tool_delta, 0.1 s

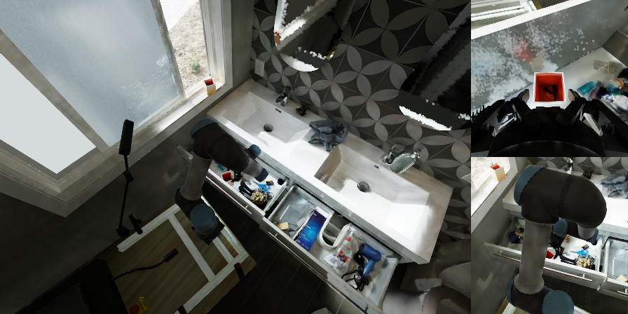R -43 1275 637, -55 81 -20, -33 1 94, 85. Camera 1109, 0 85 53, 100 1 0

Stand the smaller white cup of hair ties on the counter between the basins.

R518507460498500501501
